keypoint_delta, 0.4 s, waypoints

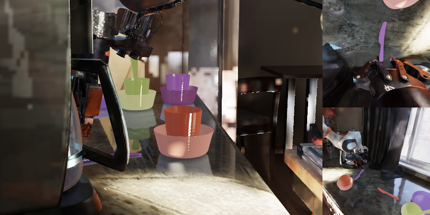R -148 207 868, -11 99 -5, 41 -1 -91, 46. Camera 271, 0 19 98, 100 0 0

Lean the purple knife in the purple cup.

R490510500503501498502501507
